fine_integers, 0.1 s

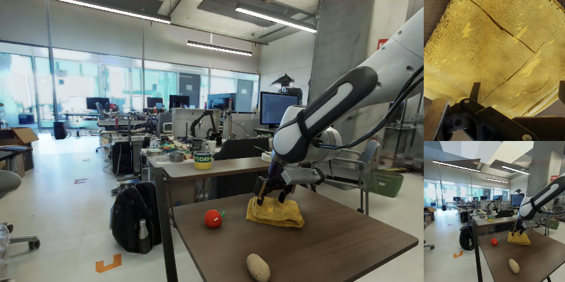R 788 61 31, 23 4 -97, 2 100 5, 89. Camera 263 526 361, 90 -40 -17, -40 -92 4
78820,6074,3089,368,29071,661,8917

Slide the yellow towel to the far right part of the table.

77608,9197,9913,2873,28973,1202,8928
